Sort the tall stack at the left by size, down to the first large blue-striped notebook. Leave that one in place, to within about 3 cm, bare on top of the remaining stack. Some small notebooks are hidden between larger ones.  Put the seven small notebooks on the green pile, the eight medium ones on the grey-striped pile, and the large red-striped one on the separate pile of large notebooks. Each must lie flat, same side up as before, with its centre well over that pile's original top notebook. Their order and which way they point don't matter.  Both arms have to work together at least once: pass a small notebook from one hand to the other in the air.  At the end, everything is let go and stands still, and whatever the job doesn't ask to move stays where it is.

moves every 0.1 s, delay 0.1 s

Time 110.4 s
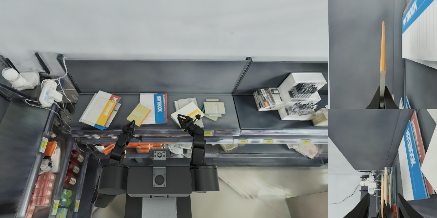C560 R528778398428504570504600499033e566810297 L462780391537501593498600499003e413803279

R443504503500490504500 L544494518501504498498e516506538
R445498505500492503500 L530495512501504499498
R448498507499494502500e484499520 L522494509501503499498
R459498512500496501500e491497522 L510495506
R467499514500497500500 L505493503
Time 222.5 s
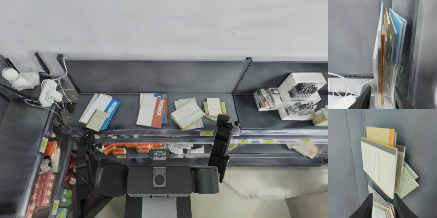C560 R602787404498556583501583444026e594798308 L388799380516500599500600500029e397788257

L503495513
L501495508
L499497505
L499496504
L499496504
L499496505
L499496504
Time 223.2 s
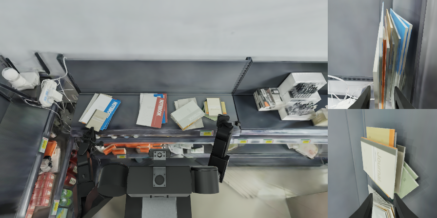C560 R602787404498556583501583444026e594798308 L389798384516500599500600500029e397789261

L500498502
hold
hold
L500500500500500499471
L500500500500500499471
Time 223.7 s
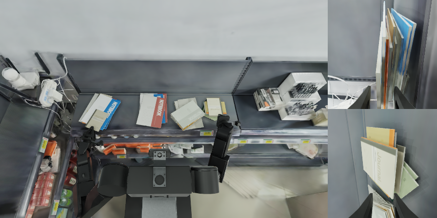C560 R602787404498556583501583444026e594798308 L389797384516500599499600500022e397789261

L500500500500500500485
L500503499
L500502499
L500502499
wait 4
R493498500502498501508 L500493498501500499498
R487496499504497501508 L500486497503500499498
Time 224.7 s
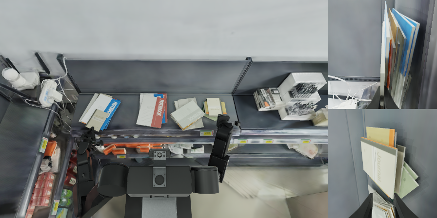C560 R602787405498556583501583444027e594799308 L389797385516499599500600501003e397789261

R472492497508494501505 L509479492504501500498
R460488495512491501500 L519474487504501500498
R449489493513487502500 L540475482503503500498
R446489492514486503500 L556478479503505500498
R445489492513485503500 L570483480502506500498
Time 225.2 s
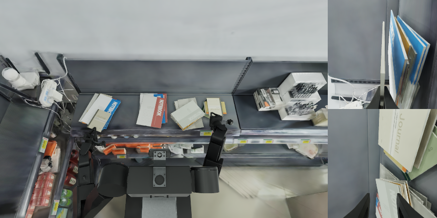C560 R585781404484539591507592461033e584804304 L397791381517499599499600501003e398788257

R441493492511484504500 L576486484501507499498
R439497493510483503500e471510488 L577480495502508499498e510508502
R438500493508481504500e472509490 L575477504503507499498e507512515
R439504494506482505500 L574476513504508499498
R441505495506482504500 L571470522505508498498
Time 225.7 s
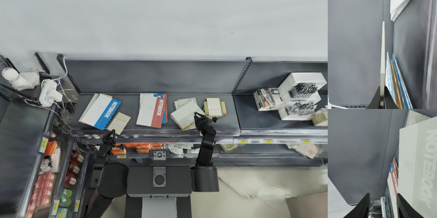C560 R556776402455518588509598484033e571809299 L430790378525505597498600496003e403791257

R439508495505480506500 L570469525505508497498
R439511496503480506500 L569470524505507498498
R441511497502482506500 L567472524505507497498
R440509496502482506500 L567473523505507497498
R443508498500486504500 L555476520504505498498e522511548
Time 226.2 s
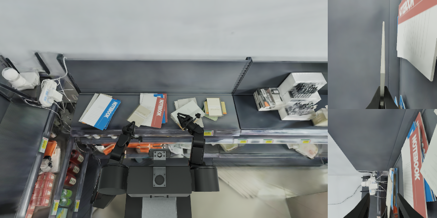C560 R527775399429503570504600500033e563810299 L462783391535504593498600497003e412802279

R446507500499489503500 L548480516503505497498e519507541
R449502503500492502500 L532487512502504498498
R453502507500495500500 L522491509501502498498
R461502510499496500500e496497518 L511492505
R469503513e501496520 L505491503
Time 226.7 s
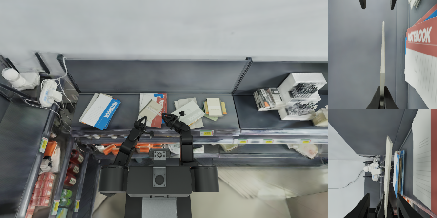C560 R503776400419499559499600500033e555810304 L478778397541502591499600498003e419805294

R479504512 L502492502
R487506511 L502492502
R492505506 L502492502
R494503502e506499505 L502493502
R497502501e507499503 L501496501
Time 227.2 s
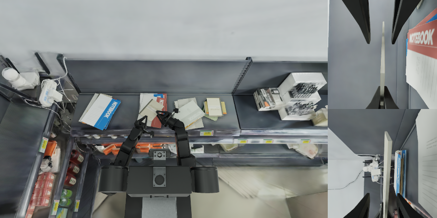C560 R495776404419500558499600499033e554809310 L479777397541501591499600499003e420805295

R498503500 L500498500
R503505501
R503505501
R503504501
hold
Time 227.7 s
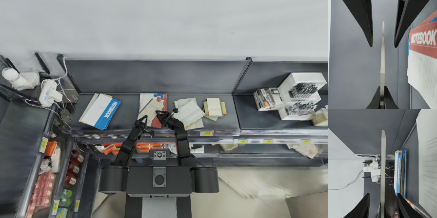C560 R494777404418500558500600499033e554809311 L479777398541501591500600500003e420805295

hold
hold
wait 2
R500500500500500500467
R500500500500500500467
R500500500500500500482
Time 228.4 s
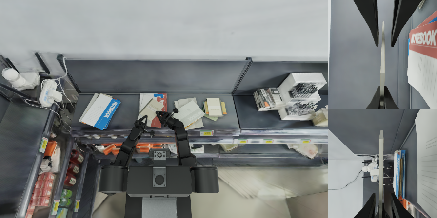C560 R494777404418500557500600500011e555809311 L479777398541501591500600500003e420806295

hold
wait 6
L500500500500500500528
L500500500500501500528
L500500500500500500521
hold
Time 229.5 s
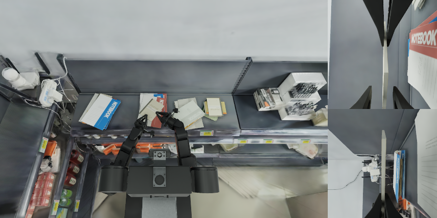C560 R494777405418501557500600499003e555809311 L479777398541500591500600500028e420806295

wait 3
L496500492
L493501484
R506499496501502501498 L485500467
R514499493501504501498e514501490 L477502454
R532501487500509500498e521503478 L474499450
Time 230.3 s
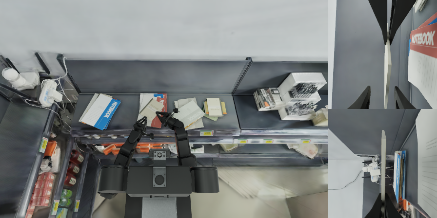C560 R495777404419499559499600500003e556809310 L477776391541499591501600500030e418805289

R548500482500512498498 L477494452
R559496492500515499498 L483494463e474482463
R566492505501517499498 L487497473e477484474
R571492514501518499498 L493500486
R570493514500518499498 L497502493
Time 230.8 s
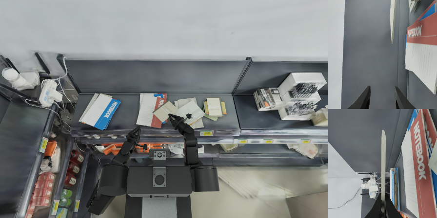C560 R519779403434503575501600497003e565810300 L469774374541499591500600501030e408799271

R570494515499518499498 L498502496
R569494515500518499498 L498502496
R570492517500518499498 L498502497
R569493518499517499498 L498502497
R571496518499518499498e505497514 L498502497
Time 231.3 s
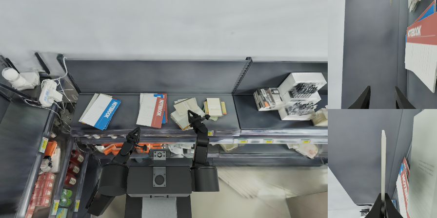C560 R552778411460506591502600494003e570809299 L469774373541499591500600500030e408799270

R571499517498518499498e504497515 L499501497
R568504516496517500498
R565507515495515499498 Le494497502
R566511513493513499498 Le494497502
R563514511492512500498
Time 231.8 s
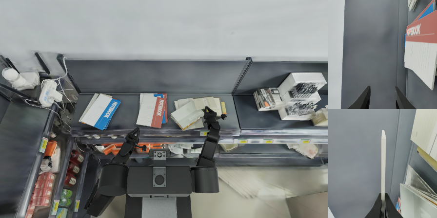C560 R583779419485513598501599487003e575807306 L468774373540500592500600500030e407798269

R552518509492510499498
R543522506492508500498
R525522503494504501498
R514519501496503500498
R507509500e496501502
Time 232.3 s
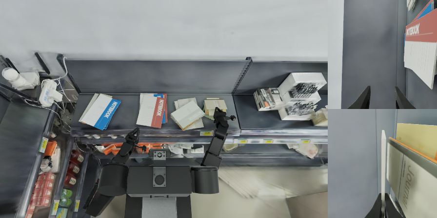C560 R601789422496525597500597475003e582804309 L468774373540500591499600500030e406797269

R504504500e495501502
R503501500
hold
hold
R501500500500501502524
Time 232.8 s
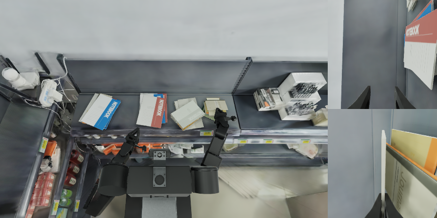C560 R603791422498526596501596474003e582804309 L468774373541500591499600500030e406797270

R500500501500500501524
R499500501500500501517
hold
hold
hold
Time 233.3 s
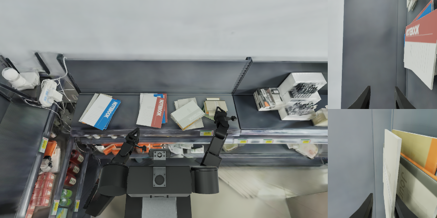C560 R603790422498526597500597474025e581804309 L468774373541500591500600500030e406797270

hold
R500498500496500500500
R500496501493500500500
R500486502488499498500
R501480501483498496500
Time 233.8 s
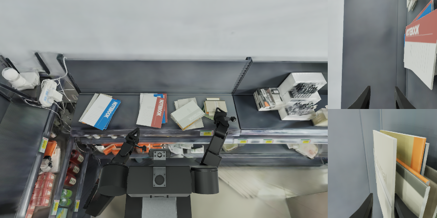C560 R602794422498537593496593463025e582803311 L468774373541500591500600500030e406797270

R503479494487498495500
R502483486491499496500
R500490475494499497500
R500488471497498496500
R503489473499499496500
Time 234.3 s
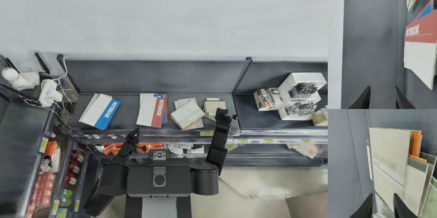C560 R602788416497556583497583444025e592797317 L468774373541500591500600500030e406797270

R503490480501499496500
R501493489
R503496493
R504497495
R504497496
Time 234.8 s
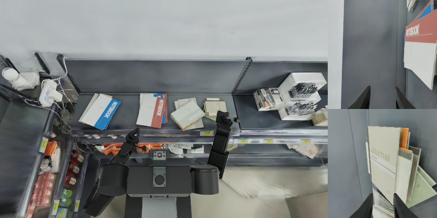C560 R602786411497556583499583444025e594797313 L468774373541500591500600500030e406797270

R504497496
R503499497
R500500498
hold
hold
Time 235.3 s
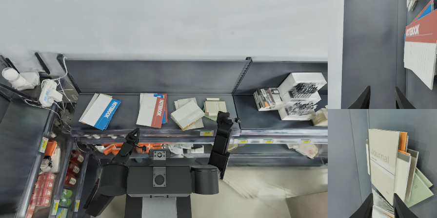C560 R603786410499556583501583444025e595796312 L468774373541500591500600500030e406797270

hold
hold
hold
hold
hold
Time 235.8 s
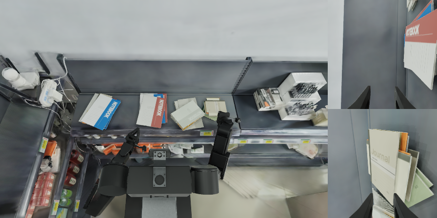C560 R603785410499556583501583444025e596796312 L468774373541500591500600500030e406797270

hold
hold
hold
hold
hold
